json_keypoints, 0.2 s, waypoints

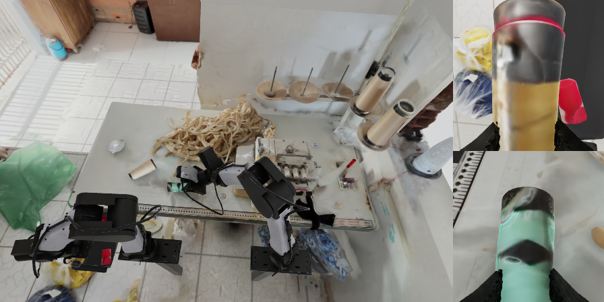R 239 149 22, -13 78 -61, 99 13 -4, 28. L -6 455 21, 20 13 -97, 0 -99 -13, 33. Camera -138 -25 926, 53 1 -85, 7 -100 3
{"right": {"points": [253.8, 54.8, 95.3, 215.0, 145.4, 22.8, 262.3, 151.7, 21.0]}, "left": {"points": [-30.0, 439.8, 137.5, -5.8, 428.7, 17.6, -6.0, 481.1, 24.3]}}

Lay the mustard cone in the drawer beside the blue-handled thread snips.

{"right": {"points": [251.2, 58.0, 90.1, 224.6, 152.3, 19.9, 244.4, 155.5, 19.7]}, "left": {"points": [-29.9, 440.7, 138.2, -5.4, 444.8, 20.3, -5.5, 464.7, 22.7]}}
